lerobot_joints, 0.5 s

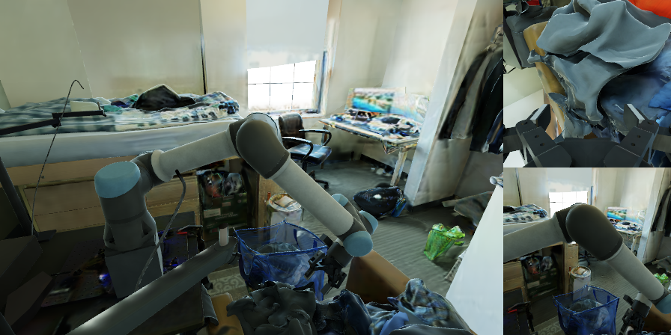R joints -208 -20 63 -87 -118 -93, -264 -544 763, -12 77 -62, -28 -63 -73, 85. Camera -711 -129 1434, 85 -35 -39, -38 -93 0
{"j1.pos": -207.7, "j2.pos": -20.3, "j3.pos": 62.5, "j4.pos": -86.8, "j5.pos": -117.5, "j6.pos": -93.2, "grip.pos": 100}

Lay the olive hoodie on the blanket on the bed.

{"j1.pos": -209.5, "j2.pos": -20.3, "j3.pos": 67.6, "j4.pos": -92.1, "j5.pos": -118.8, "j6.pos": -94.7, "grip.pos": 100}
